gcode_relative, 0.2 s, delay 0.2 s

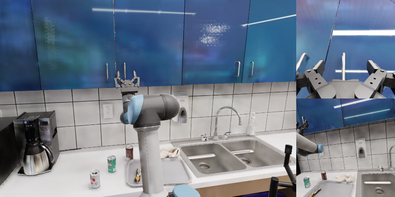R 529 186 667, 55 1 84, 0 -100 1, 85. Camera -686 313 784, 95 -20 -22, -21 -98 0

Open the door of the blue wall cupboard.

G91 G1 X-0.3 Y-0.3 Z-0.1 A0.1 B0.1 C-0.2 S84.9
